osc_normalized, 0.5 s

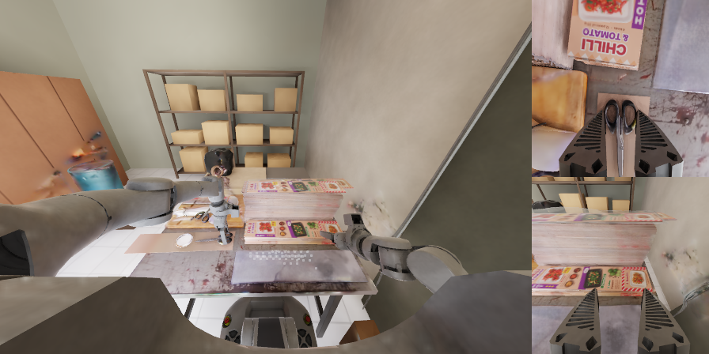R 246 -298 166, 77 -1 -64, -1 -100 0, 99. L 348 234 26, 0 -3 -100, -99 -11 0, 70. Base. Camera -236 23 718, 88 -2 -47, -1 -100 1

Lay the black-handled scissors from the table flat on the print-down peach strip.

[0.000, 0.000, 0.000, 0.000, 0.000, 0.000, -0.67, 0.004, -0.008, -0.012, -0.002, -0.004, 0.000, 0.09, 0.000, 0.000, 0.000]
